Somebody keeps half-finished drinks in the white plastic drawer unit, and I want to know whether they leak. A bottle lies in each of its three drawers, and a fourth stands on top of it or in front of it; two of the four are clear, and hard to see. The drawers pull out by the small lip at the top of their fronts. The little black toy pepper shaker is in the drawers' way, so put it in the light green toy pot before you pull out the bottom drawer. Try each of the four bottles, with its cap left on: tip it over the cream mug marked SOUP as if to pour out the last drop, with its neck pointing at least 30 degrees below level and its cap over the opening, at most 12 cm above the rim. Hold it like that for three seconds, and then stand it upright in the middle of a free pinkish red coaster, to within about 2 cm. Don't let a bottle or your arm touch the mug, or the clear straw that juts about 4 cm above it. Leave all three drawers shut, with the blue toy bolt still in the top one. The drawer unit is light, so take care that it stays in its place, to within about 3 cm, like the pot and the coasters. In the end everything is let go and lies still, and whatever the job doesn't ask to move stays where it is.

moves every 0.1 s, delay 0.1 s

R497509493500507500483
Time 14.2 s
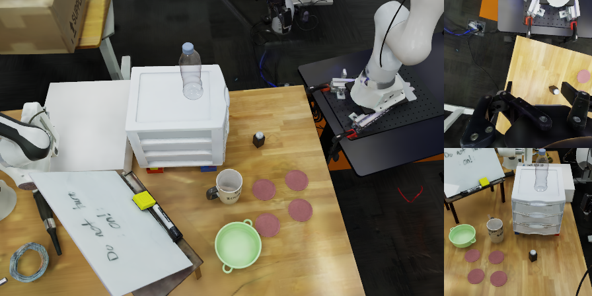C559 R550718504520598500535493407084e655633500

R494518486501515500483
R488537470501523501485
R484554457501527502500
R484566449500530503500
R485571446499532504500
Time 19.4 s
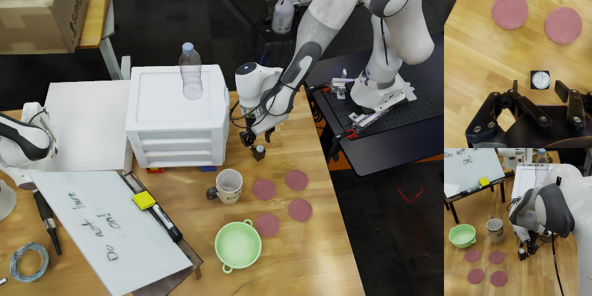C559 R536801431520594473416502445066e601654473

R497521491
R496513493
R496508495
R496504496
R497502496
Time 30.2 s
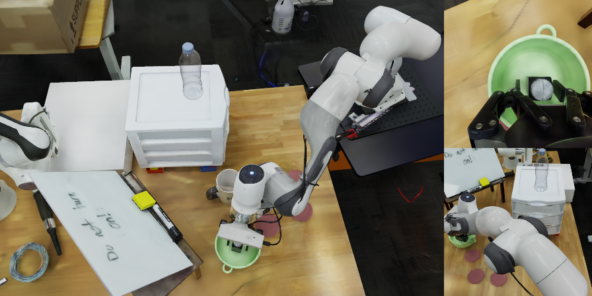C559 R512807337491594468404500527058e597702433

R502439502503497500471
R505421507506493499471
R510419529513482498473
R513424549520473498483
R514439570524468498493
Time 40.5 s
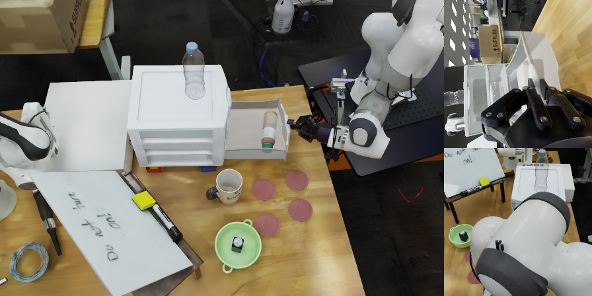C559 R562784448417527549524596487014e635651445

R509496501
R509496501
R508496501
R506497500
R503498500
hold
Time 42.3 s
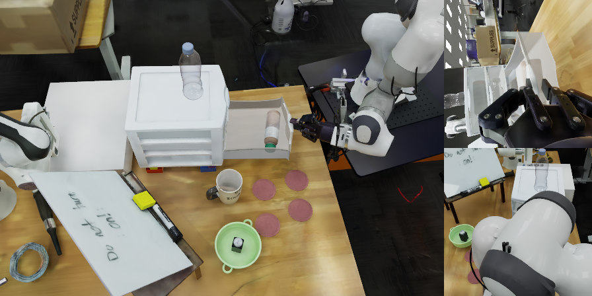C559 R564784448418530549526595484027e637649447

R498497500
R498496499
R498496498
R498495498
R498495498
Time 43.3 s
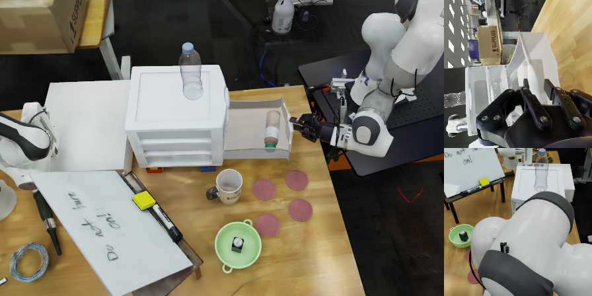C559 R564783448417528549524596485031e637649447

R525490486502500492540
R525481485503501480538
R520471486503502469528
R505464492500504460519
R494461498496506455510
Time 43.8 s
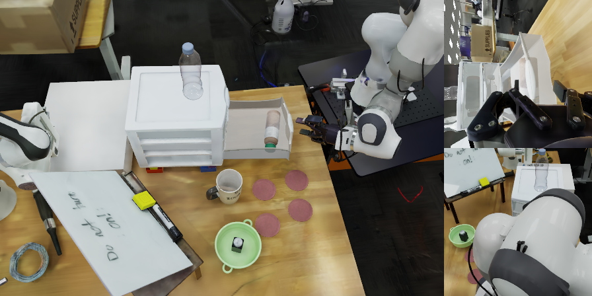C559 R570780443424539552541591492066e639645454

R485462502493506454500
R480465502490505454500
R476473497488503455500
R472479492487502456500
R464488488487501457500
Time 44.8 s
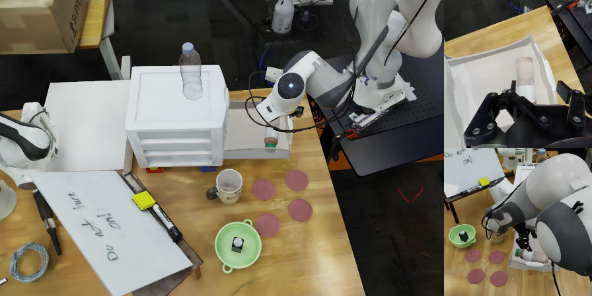C559 R549764445511590541598499478072e628639473

R482527489498494481500
R490517488499496490500
R494506488499498496500
R497498490
R498496492
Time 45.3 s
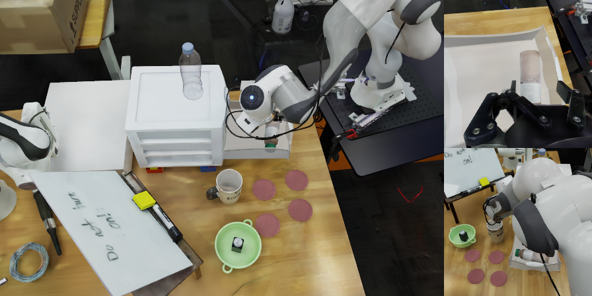C559 R543773444526587541596478485072e616648461

R499496494
R500498496
R500499498
hold
hold
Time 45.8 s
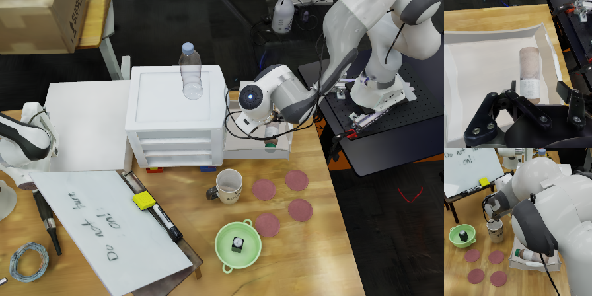C559 R542772442527588540596477485072e615649461

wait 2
R504515503
R508530504
R511545506
R512556506
R510551505
R508543503
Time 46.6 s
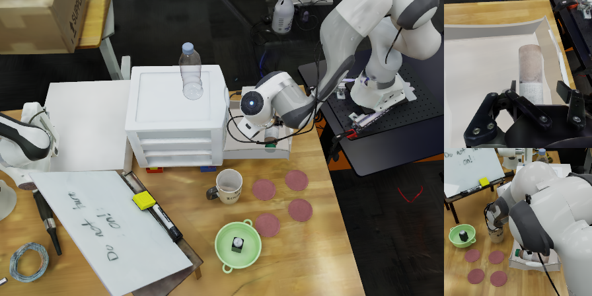C559 R546782444528587540596476484072e614651459

R506533501
R504526500
R503518499
R501512498
R501508498
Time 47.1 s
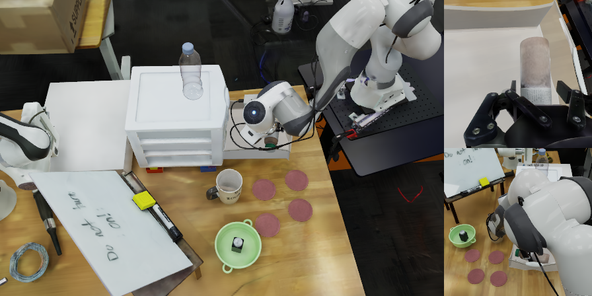C559 R548792445528587541596476485072e611654456

R500506497
R500506498498501502460
R500506498498501502460
R501505499499501502460
R501503499500501501460
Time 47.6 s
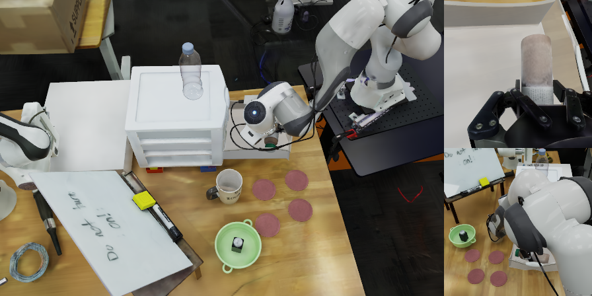C559 R548793445528587540596476485055e611654456

R501501500500501501460
R501501500500500501460
R501501500500500501460
hold
hold
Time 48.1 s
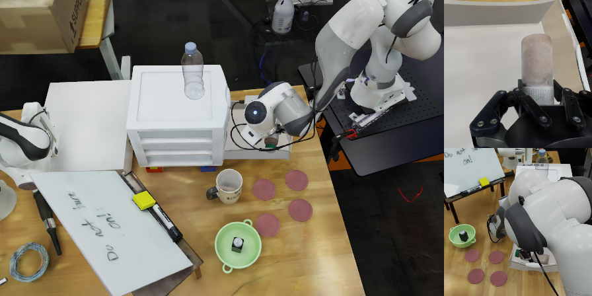C559 R548794445527588539596477485051e611654456

R500498500
R500498500
R500498500
R500498500
hold
hold
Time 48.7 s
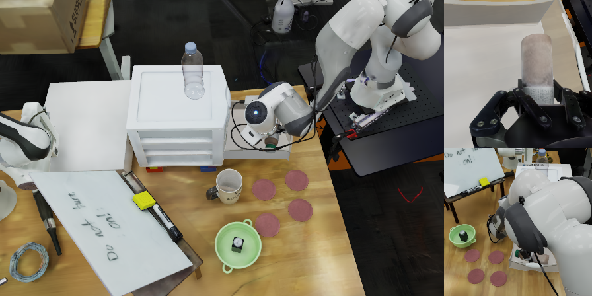C559 R548794444527588539596477485051e611654456

R500491501
R500484501
R500470501
R501457501
R502448503
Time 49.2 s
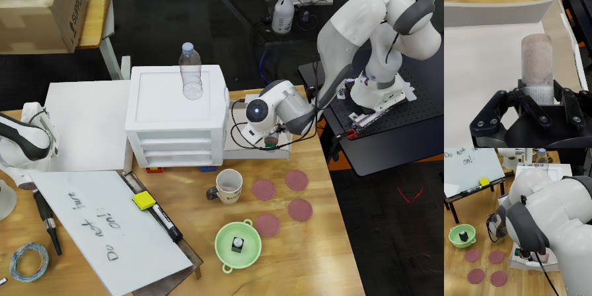C559 R547791444526589539597478485051e612653458

R503443504
R503456504
R503470505
R503483505
R503491506503500498490
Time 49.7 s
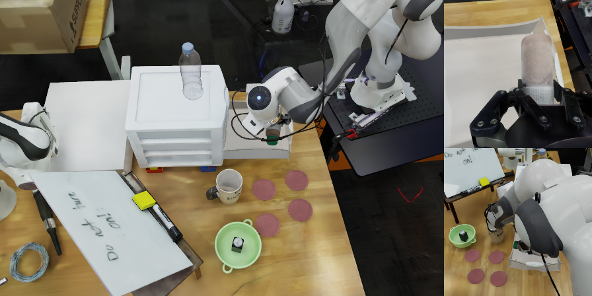C559 R547777443525589538597479486051e617647463

R502493506503500498490
R502493505503501498490
R500493504
R498493502
R497494500
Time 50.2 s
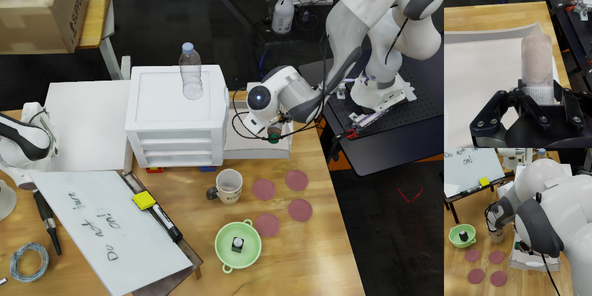C559 R549777445527588539596477485051e617647463

R498496498
R499499498
hold
hold
hold
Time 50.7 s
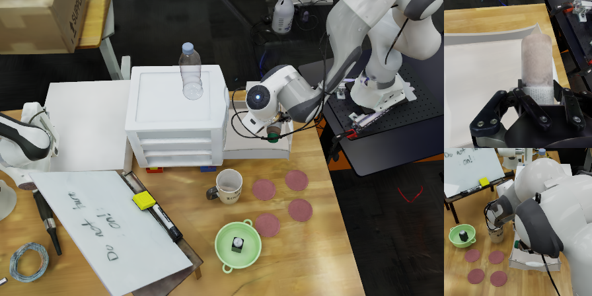C559 R548775444527588540596477485051e618647463

hold
R497488498502499505490
R494474495505499510490
R481460481511498518490
R471450467515497524490
R462450454520496527490
R456455446522495527490
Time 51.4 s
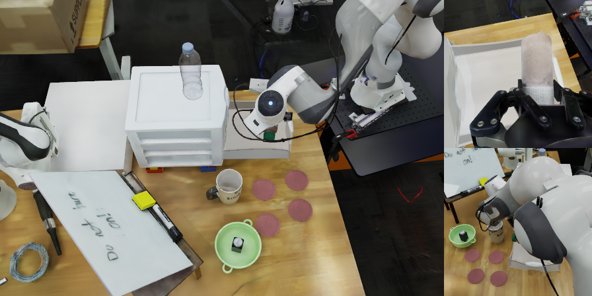C559 R542764440510585551599497485051e621646462

R452466443525495527490
R449476441527495527490
R449487443529495526490
R450493444531495526490
R452498448531495526490
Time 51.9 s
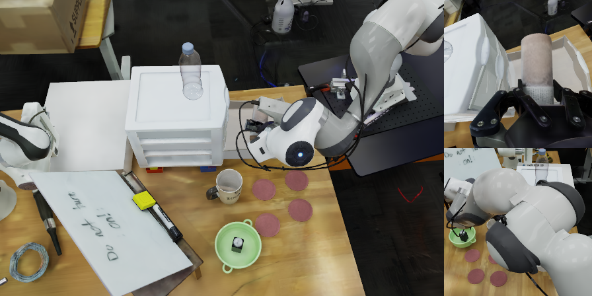C559 R527747421478563574594535498051e622656446

R454501451531495526490
R458505458531496526490
R462508463530497526490
R471510472526499522490
R479512479522500519490
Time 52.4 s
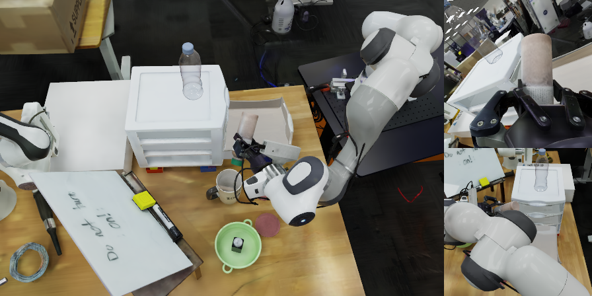C559 R514744407460521589577560521051e619684426

R486512487515500512490
R490511491509500506490
R493509495505500502490
R494507498
R494507500
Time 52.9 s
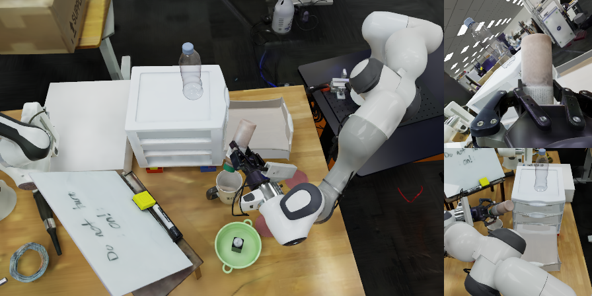C559 R511745402458501591567568530051e616704420

R494509502502500497490
R495510503502500497490
R497508503502500497490
R498505501
hold
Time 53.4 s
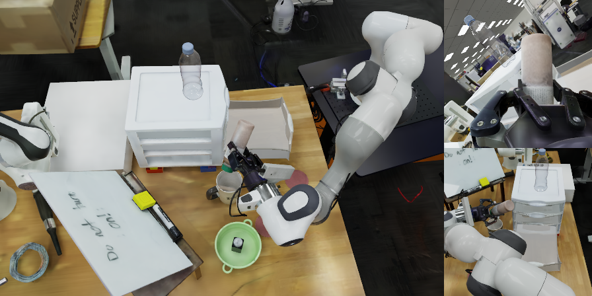C559 R509747403459500591568566531051e615707421

hold
hold
hold
hold
hold
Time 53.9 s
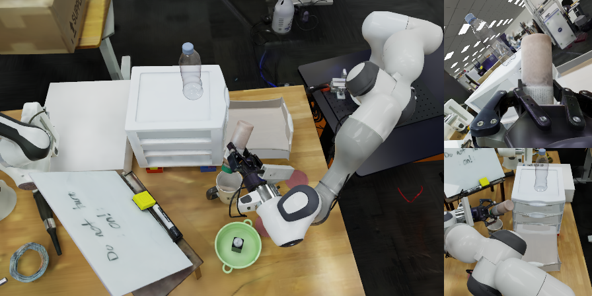C559 R509747402458500591569565531051e614707421

hold
hold
hold
hold
hold
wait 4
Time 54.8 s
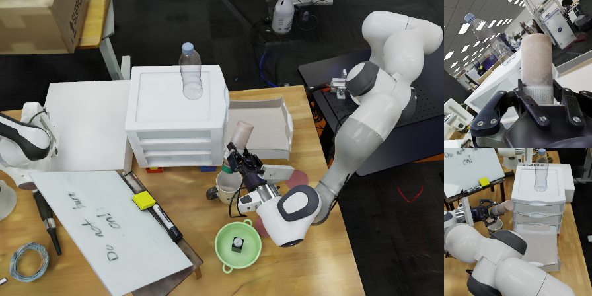C559 R509747402458501591569565531051e614707421

hold
hold
hold
hold
hold
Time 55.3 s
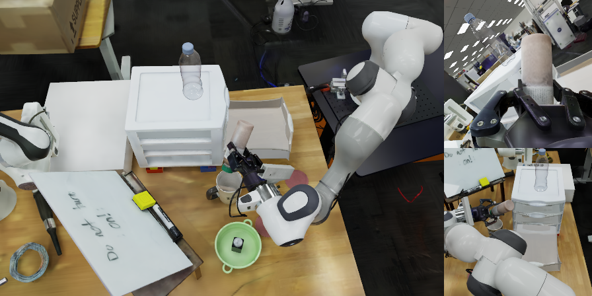C559 R509747403459501591569565531051e614707421

hold
hold
hold
hold
hold
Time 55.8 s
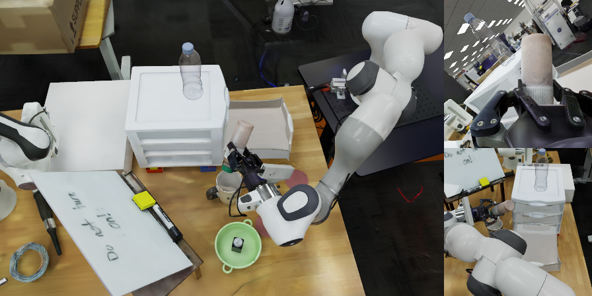C559 R509747403459501591569565531051e614707421

hold
hold
hold
hold
hold
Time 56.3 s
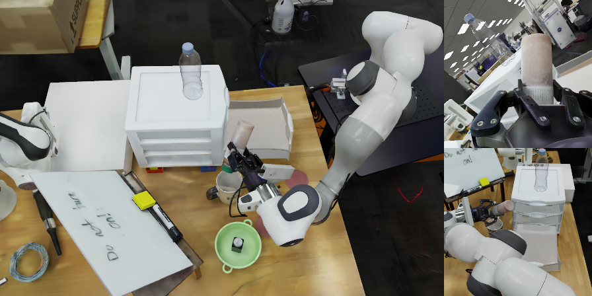C559 R509747403459501591569565531051e614707421

hold
hold
hold
hold
hold
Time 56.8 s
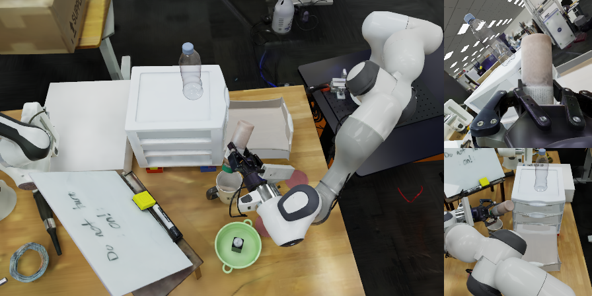C559 R509747403459501591569565531051e614707421

hold
hold
hold
hold
hold
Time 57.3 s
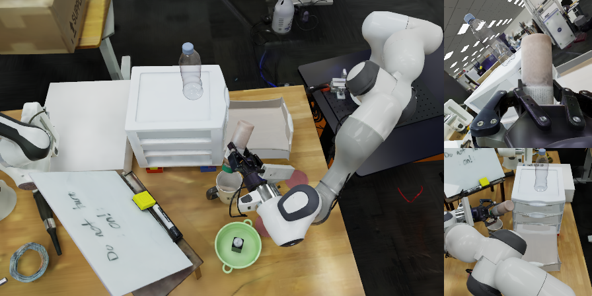C559 R509747403459501591569565531051e615706421

R500492500495499504490
R500485500490499508490
R501483500481499515490
R503484500474499520490
R507492501469500522490
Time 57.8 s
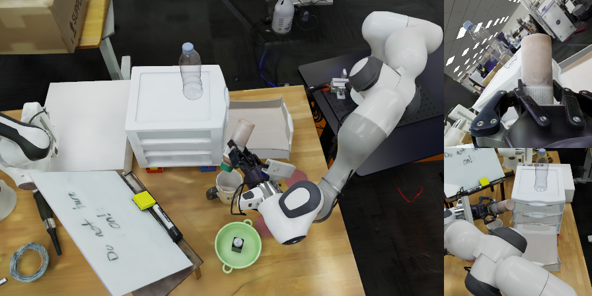C559 R509743402457505590560576525051e616701421

R511499502466501523490
R516506502466501524490
R519511502466501524490
R524517502466502524490
R527520502466502525490
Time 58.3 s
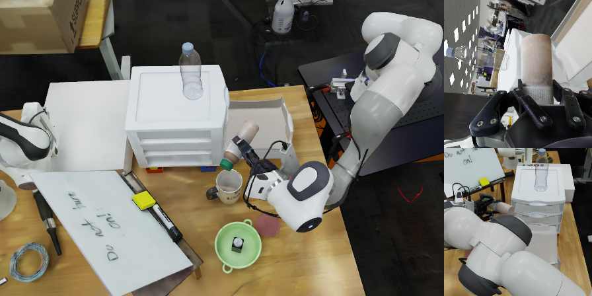C559 R511742400451525583531595490051e622682424

R532523502466503525490
R536524501466503525490
R541525500466503525490
R543524499466504525490
R542522498467504526490
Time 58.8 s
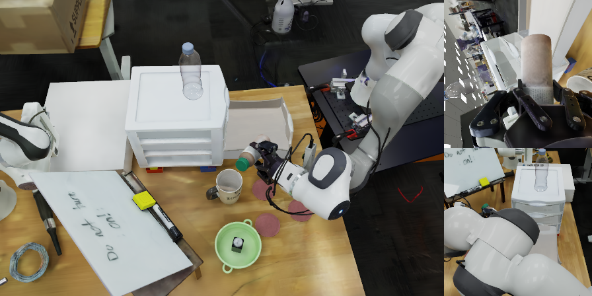C559 R524752398442539571497587451051e633668429

R540520497467504526490
R532521496467504526490
R524522496467505526490
R509527496467507526490
R496532495467508526490
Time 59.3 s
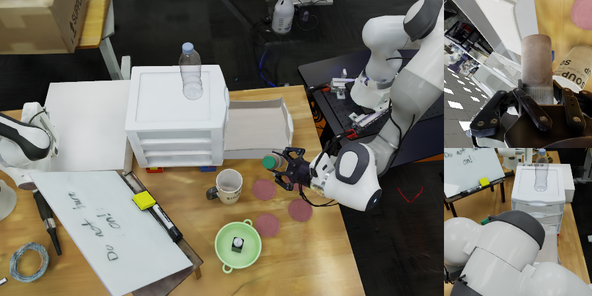C559 R540764397431544558469554422051e643661432

R483539494468510524490
R473545493469511524490
R472544492475511520490
R474540490481510517490
R478532488488506511490
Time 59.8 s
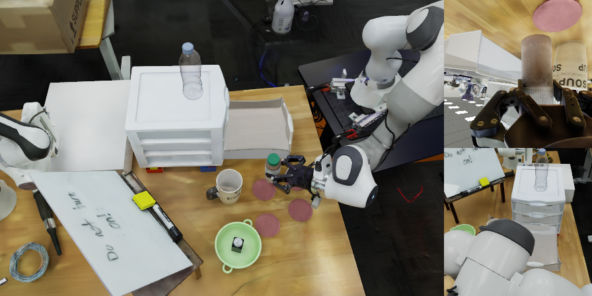C559 R540782399426545550449511415051e644666428

R479526485493503507490
R481520485496502504490
R482516486498502503490
R483510487499502502490
R485506487
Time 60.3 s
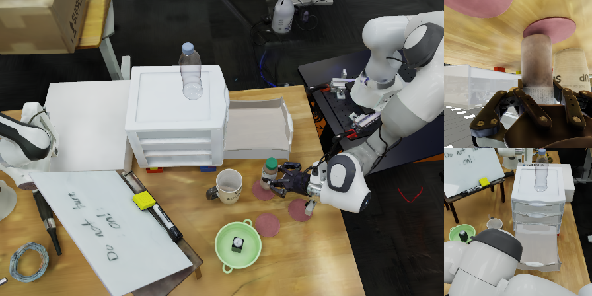C559 R538791398425544549446502416051e644674423

R486503487
R486501488
R487501489
R487501490
R488500490
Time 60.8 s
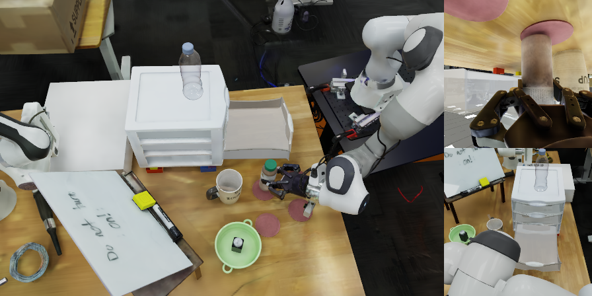C559 R537792398425543549445501416051e644676422

R491499491
R495498493
R499497495
R502497498
R502497501
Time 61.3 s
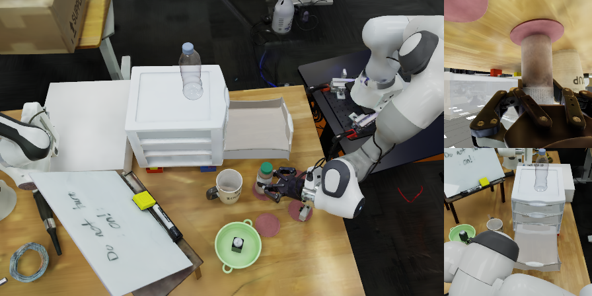C559 R534793395425544550445500417051e642678421

R502497502
R501498503
R501498502
R502499502
R502499501
R502499501
R502499501
R502499501
R502499501
R502499501
R501499502
R501499501
